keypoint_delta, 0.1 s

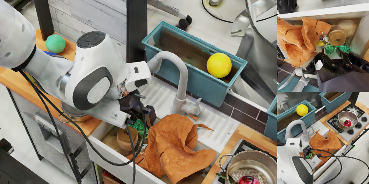R 9 965 594, 34 94 -8, -78 33 53, 58. Camera 941, 0 81 59, 100 0 0

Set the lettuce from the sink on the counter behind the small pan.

R504518504498499502506497497
